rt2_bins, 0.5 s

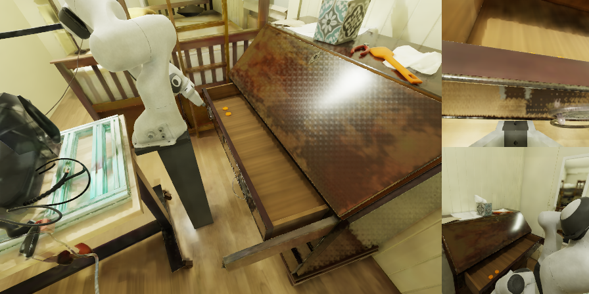R 201 309 198, 56 -19 -81, -3 -98 21, 0. Camera 64 -644 772, 15 70 -70, 95 -30 -9

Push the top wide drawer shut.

0 149 128 128 128 123 129 255
